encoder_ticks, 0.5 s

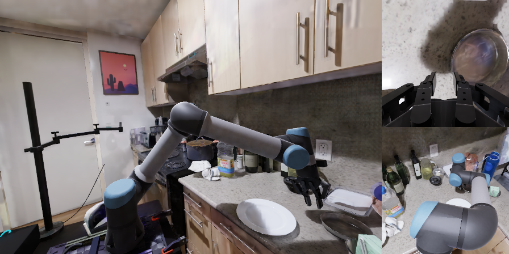R joints -212 -50 72 -120 -100 -38, 699 -335 72, 2 -21 -98, 8 -97 21, 28. Camera 22 -658 468, 42 90 -10, 90 -43 -6
-369,1481,2866,686,913,1615,28

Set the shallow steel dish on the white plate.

-371,1504,2829,698,907,1613,28
